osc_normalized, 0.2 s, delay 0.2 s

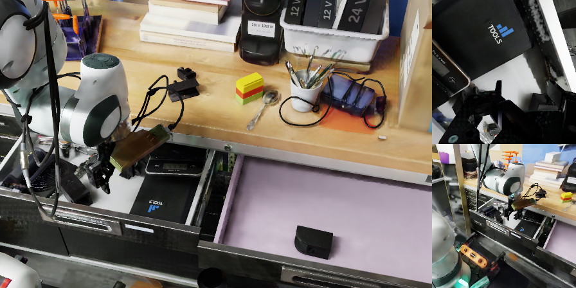R 450 7 289, -3 2 -100, -91 42 4, 67. Camera -219 -437 1197, 67 21 -71, 30 -96 0

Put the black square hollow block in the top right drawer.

[-0.011, 0.185, -0.011, 0.002, -0.002, -0.049, -0.62]
